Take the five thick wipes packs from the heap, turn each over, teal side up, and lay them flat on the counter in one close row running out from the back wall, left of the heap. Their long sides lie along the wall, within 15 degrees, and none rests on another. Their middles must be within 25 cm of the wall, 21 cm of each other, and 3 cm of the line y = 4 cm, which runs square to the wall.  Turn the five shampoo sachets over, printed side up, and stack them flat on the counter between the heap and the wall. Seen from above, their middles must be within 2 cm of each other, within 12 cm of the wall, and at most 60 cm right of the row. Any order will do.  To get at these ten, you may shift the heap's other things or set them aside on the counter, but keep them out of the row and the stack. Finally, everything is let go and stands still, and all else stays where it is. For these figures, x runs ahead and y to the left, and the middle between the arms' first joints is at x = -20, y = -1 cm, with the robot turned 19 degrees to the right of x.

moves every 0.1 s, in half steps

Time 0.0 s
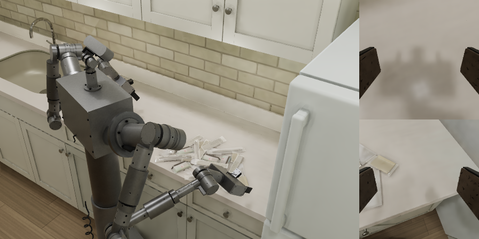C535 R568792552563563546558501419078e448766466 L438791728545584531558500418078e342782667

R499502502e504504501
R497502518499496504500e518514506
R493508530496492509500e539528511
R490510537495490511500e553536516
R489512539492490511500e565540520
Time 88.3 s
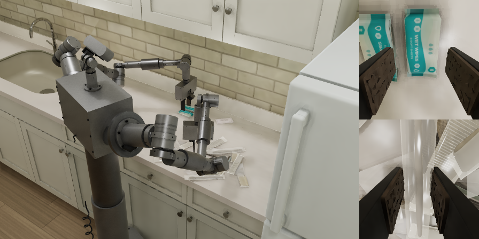C535 R524817637499600500600500498023e526768550 L511809726500600501442501418047e421747725

R500500500500500500493
R500500500500500500493
R500500500500500500493
R500500500500500500495
R500500500500500500506
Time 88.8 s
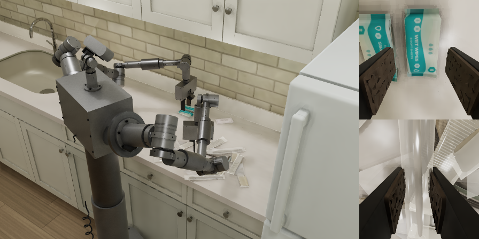C535 R524817637500600500600500498021e526768550 L511809726500600501442501418047e421747725

hold
hold
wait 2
R500482500
R500462500
R500456500
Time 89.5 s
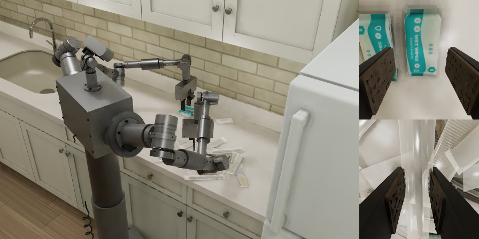C535 R523813637500600500600500499021e527767551 L511809726500600501442501418047e421747725

R500456500
R500474500
R502492501
hold
Re490502503
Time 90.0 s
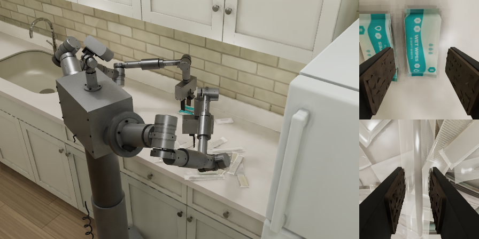C535 R524808637500600500600500499021e529765552 L511809726500600501442501418047e421747725

R540506492499508502500e515496493
R646516470496530502500e559482469
R768518427496554499500e598468440
R838508377497570498500e618456412
R707500413498544499500e571470443
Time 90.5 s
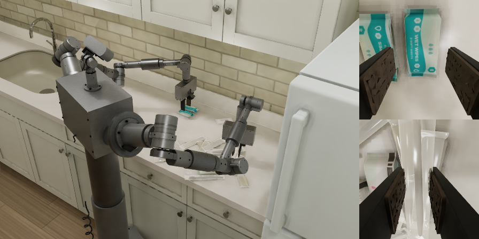C535 R575811620499600498592500462021e546759540 L511809726500600501442501418047e421747725

R688488397501540498500e562466441
R713480370504548501500e570458427
R682476378502542497500e559460436
R568488450501516498500e522484474
R511498491
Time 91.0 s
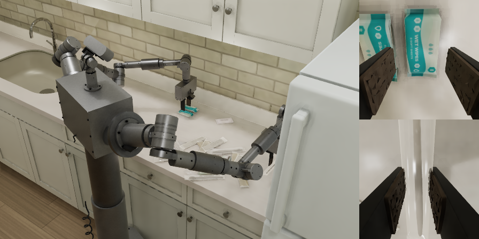C535 R610807599499600500578501438021e558752528 L511809726500600501442501418047e421747725

hold
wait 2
R500522500e496506499
R500562500e487518498
R498572499e484520498
R497540498e491512499
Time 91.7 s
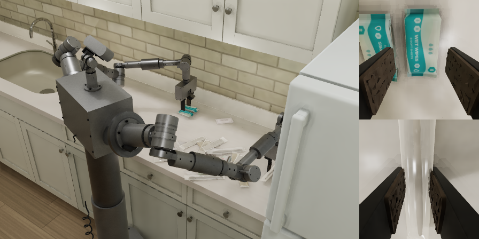C535 R610818599499600500578501438021e556754528 L511809726500600501442501418047e421747725

R498508499
hold
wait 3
R500506500
R500510500
R499510502
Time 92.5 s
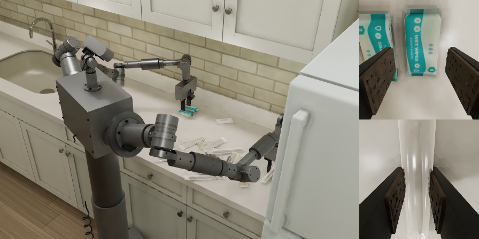C535 R610819599499600500578501438021e555754528 L511809726500600501442501418047e421747725

R500508500
R500504500500500500517
R500502500500500500517
R500502500500500500507
hold
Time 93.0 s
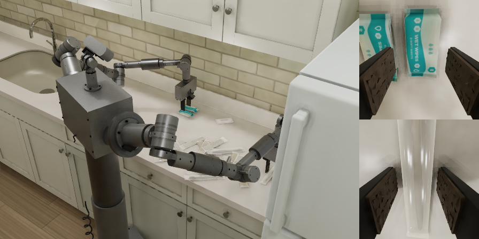C535 R610819599499600500578501438037e555754528 L511809726500600501442501418047e421747725

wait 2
R500480500
R500460500
R499448502
R502442501
R502464501
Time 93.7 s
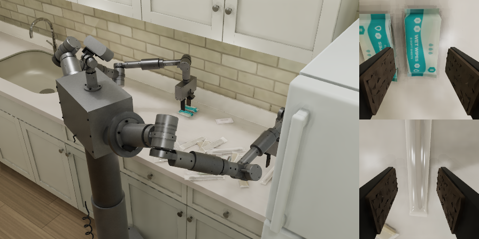C535 R610810599499600500579500438037e557753528 L511809726500600501442501418047e421747725

R500488500
R500498500
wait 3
R496500502e499502502
R484502508498504499500e493506507
R465502517497508500500e486512512
R447502526497512500500e477518518
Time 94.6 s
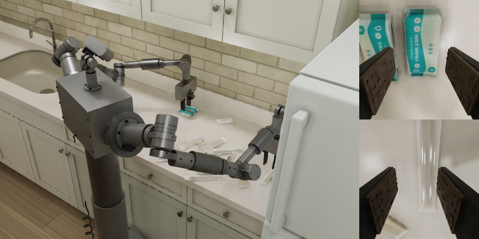C535 R605809602500600499576500435037e555754530 L511809726500600501442501418047e421747725

R433502531496518499500e469524522
R419502533496522499500e462528525
R408498535497524498500e456532527
R400494536497526498500e449534530
R393490536498530499500e445534532
